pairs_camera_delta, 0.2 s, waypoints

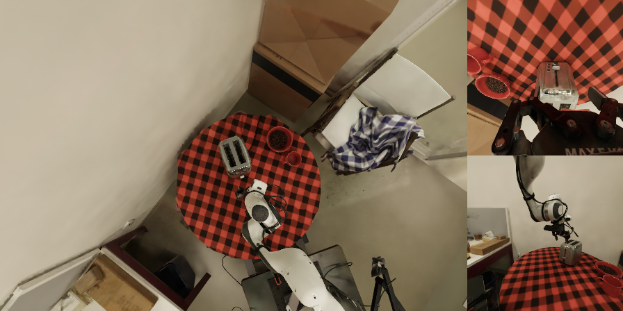R 71 159 1287, -10 -20 98, -93 36 -2, 88. Camera 1544, 0 -10 -99

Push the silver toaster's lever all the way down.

position x=+1 y=+5 z=-4 rotation rx=-0.3 ry=-0.2 rz=+0.2 grip=-1
